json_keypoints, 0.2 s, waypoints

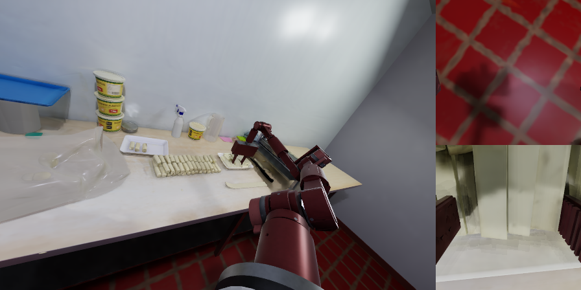R 297 -967 42, 4 -4 -100, -73 -69 0, 62. L 460 419 -392, 49 2 -87, 2 -100 -1, 92. Base. Head -64 40. Camera 199 -44 555, 26 -86 -44, -84 -42 33
{"right": {"points": [292.6, -962.3, 161.8, 326.6, -938.5, 42.1, 267.3, -994.6, 41.9]}, "left": {"points": [400.7, 417.1, -287.7, 461.0, 363.4, -392.6, 459.1, 475.3, -391.2]}, "base": [0.0, 0.0, 0.000], "head": [-1.110, 0.699]}

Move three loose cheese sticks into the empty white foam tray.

{"right": {"points": [303.3, -970.0, 157.8, 335.5, -948.3, 38.0, 279.9, -1000.9, 38.0]}, "left": {"points": [400.7, 417.2, -287.7, 460.9, 363.4, -392.6, 459.0, 475.4, -391.3]}, "head": [-1.108, 0.697]}
